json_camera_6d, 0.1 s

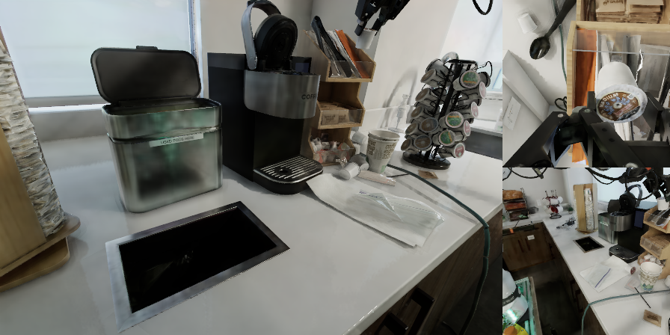R 311 -369 655, -16 52 84, -94 16 -28, 49. Camera 329, 4 -90 -42
{"arm": {"position": [0.311, -0.369, 0.655], "rotation": [0.285, 0.839, -0.464, -0.945, 0.164, -0.285], "gripper": 0.049}}

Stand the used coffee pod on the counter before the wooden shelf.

{"arm": {"position": [0.312, -0.370, 0.653], "rotation": [0.287, 0.835, -0.470, -0.944, 0.165, -0.285], "gripper": 0.009}}
